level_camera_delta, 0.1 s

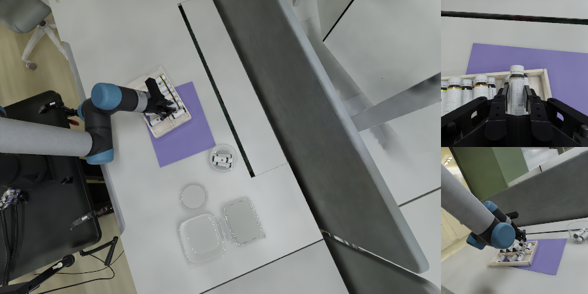R -208 804 311, 46 86 22, 42 0 -91, 21. Camera 887, 0 99 17, 100 0 0

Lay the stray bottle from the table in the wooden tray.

R499519500500499500479
